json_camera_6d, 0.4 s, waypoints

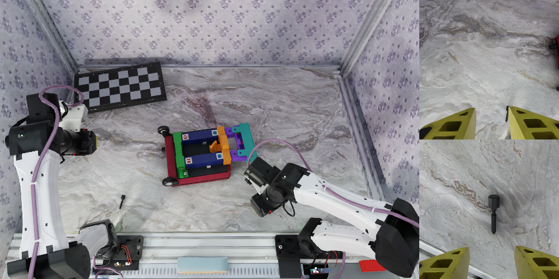R 173 203 916, -6 43 90, 83 -47 28, 36. L -342 11 802, 0 5 100, 100 -3 1, 24. Camera 953, 0 -50 -86
{"right": {"position": [0.173, 0.203, 0.916], "rotation": [-0.548, -0.769, 0.329, 0.834, -0.474, 0.282], "gripper": 0.036}, "left": {"position": [-0.342, 0.011, 0.802], "rotation": [-0.028, -0.998, 0.049, 1.000, -0.027, 0.006], "gripper": 0.024}}

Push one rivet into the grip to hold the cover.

{"right": {"position": [0.172, 0.223, 0.956], "rotation": [-0.549, -0.769, 0.326, 0.833, -0.476, 0.280], "gripper": 0.035}, "left": {"position": [-0.342, 0.011, 0.802], "rotation": [-0.027, -0.998, 0.049, 1.000, -0.027, 0.005], "gripper": 0.024}}
